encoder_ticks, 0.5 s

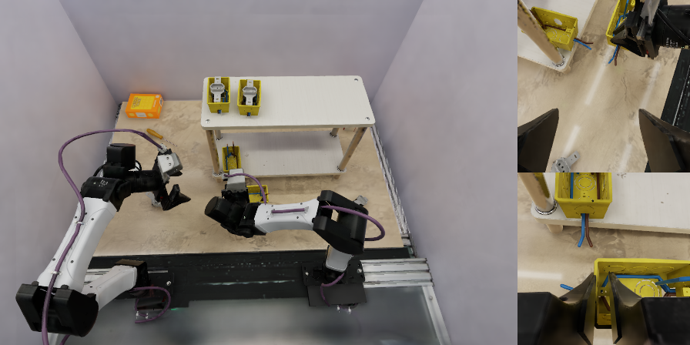R joints 68 97 55 -9 59 41, 262 -14 110, 91 -3 -41, 1 -99 10, 14. L joints -10 61 57 -43 48 40, 237 150 229, 31 -81 -50, -94 -35 -1, 86. Camera -166 -26 983, 50 -6 -87, -7 -100 3
2822,3155,2674,1942,2722,2515,14,1935,2743,2691,1554,2592,2508,86

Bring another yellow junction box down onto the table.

2911,3328,2845,1751,2774,2712,0,2070,2899,2593,1422,2814,2954,86
